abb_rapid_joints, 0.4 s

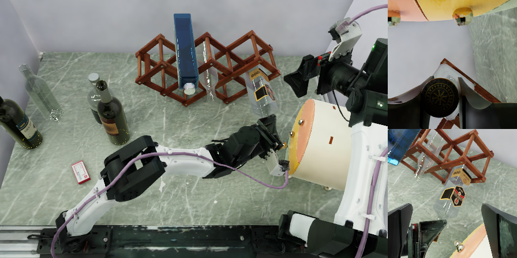R joints -16 69 89 -46 -41 -18, 324 -294 387, 84 44 -32, 46 -89 -1, 87. L joints -68 132 91 30 -11 90, 313 -268 165, 55 -82 -17, -7 16 -98, 28. Camera -180 -4 949, 51 -3 -86, -1 -100 3
T_ROB_R: MoveAbsJ [-16.3,69.2,88.8,-46.1,-41.1,-17.8], vmax, fine, tool0;
T_ROB_R: g_MoveTo 86.5;
T_ROB_L: MoveAbsJ [-68.4,131.8,91.2,30.4,-11.3,89.9], vmax, fine, tool0;
T_ROB_L: g_MoveTo 28.0;

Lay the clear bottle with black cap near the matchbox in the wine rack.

T_ROB_R: g_MoveTo 86.6;
T_ROB_L: MoveAbsJ [-62.9,133.9,93.7,31.5,-4.9,92.6], vmax, fine, tool0;
T_ROB_L: g_MoveTo 0.0;
